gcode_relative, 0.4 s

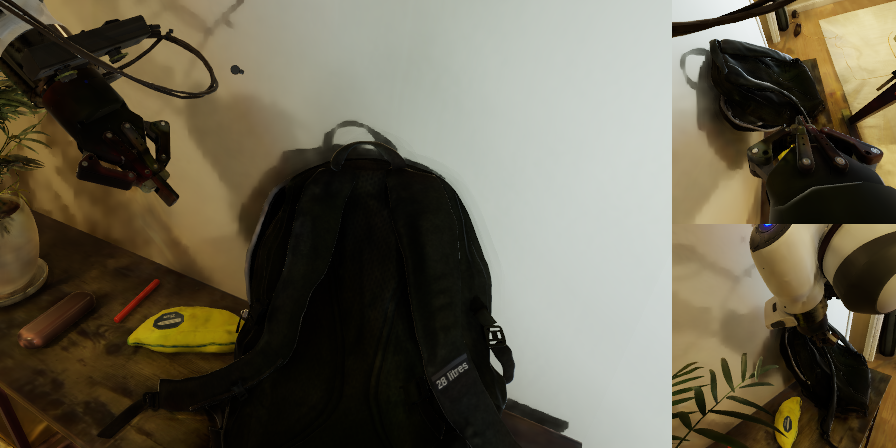R 608 60 317, 8 -70 -71, -98 9 -20, 0. Camera 261 -336 546, 79 38 -48, 45 -89 3

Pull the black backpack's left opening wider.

G91 G1 X21.1 Y2.2 Z-30.9 A-5.2 B5.5 C7.3 S0.0
